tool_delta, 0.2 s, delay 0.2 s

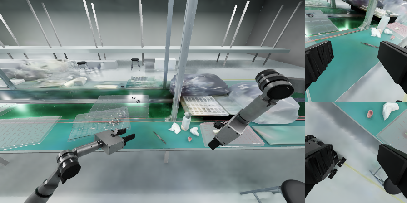R 295 418 291, -12 98 17, 79 -1 61, 72. L -144 513 404, 63 39 67, 77 -18 -61, 72. Base. Camera 639, 0 57 82, 100 0 0

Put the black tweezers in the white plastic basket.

R500500500500500500499 L500500500500500500499 B513515502
